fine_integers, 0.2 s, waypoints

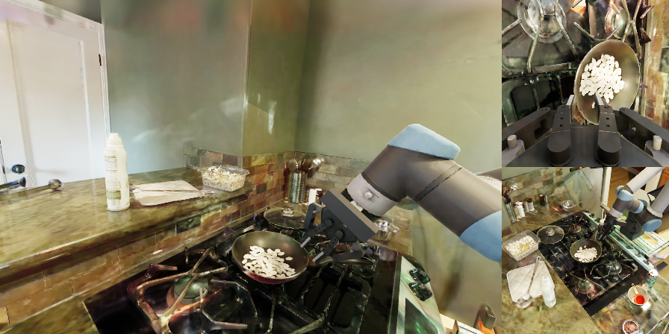R 388 68 164, 51 -2 -86, 85 -8 51, 28. Camera 258 483 414, 60 -78 -19, -78 -62 7
38817,6847,16445,19961,18340,5317,2793

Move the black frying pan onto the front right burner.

38853,6796,14745,19939,18378,5320,2835
